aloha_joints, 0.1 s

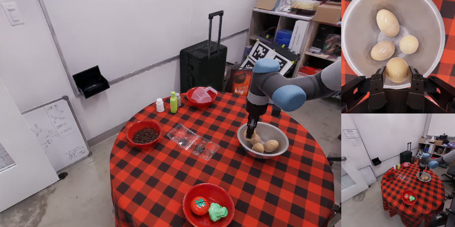R joints -208 -57 110 -144 -90 -233, 564 -145 100, 1 0 -100, -43 90 0, 40. Camera 266 503 712, 61 -49 -62, -65 -76 -4
[-3.626, -0.990, 1.926, -2.510, -1.570, -4.069, 0.47]

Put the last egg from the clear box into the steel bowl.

[-3.624, -0.928, 1.937, -2.582, -1.570, -4.080, 0.00]
